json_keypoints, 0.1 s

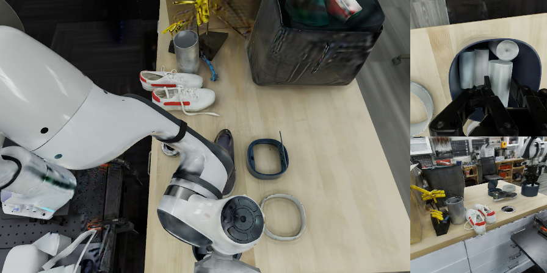R 505 -191 92, -10 0 -100, -99 14 9, 34. Camera 481 -261 845, 2 46 -89, 100 -6 -1
{"arm": {"points": [516.4, -191.3, 211.7, 531.7, -195.0, 89.7, 478.0, -187.5, 94.9]}}

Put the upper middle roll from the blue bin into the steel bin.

{"arm": {"points": [507.4, -188.1, 283.9, 505.6, -187.1, 163.5, 485.9, -184.4, 165.5]}}
